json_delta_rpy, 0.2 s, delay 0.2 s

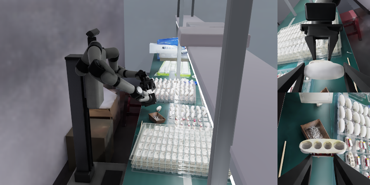R 408 -100 175, 23 74 -64, 94 1 35, 32. L 378 -34 241, 11 -95 -29, -94 0 -35, 58. Camera 496 -1753 859, -10 93 -34, 99 11 0

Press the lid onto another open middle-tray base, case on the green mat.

{"right": {"position": {"x": -1.9, "y": 0.0, "z": -1.0}, "rotation": {"roll": -0.1, "pitch": 0.3, "yaw": -0.2}, "grip": 0.28}, "left": {"position": {"x": -0.6, "y": -8.6, "z": -2.4}, "rotation": {"roll": 0.0, "pitch": 0.2, "yaw": -0.1}, "grip": 0.59}}
